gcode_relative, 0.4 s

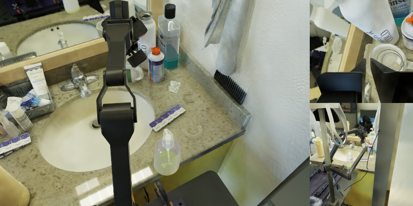R 579 -266 176, 67 -32 -67, -75 -27 -61, 6. Camera -125 -12 725, 56 -30 -77, -48 -88 -1

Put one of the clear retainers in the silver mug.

G91 G1 X6.4 Y-1.0 Z-10.0 A1.2 B-1.2 C-1.6 S0.0
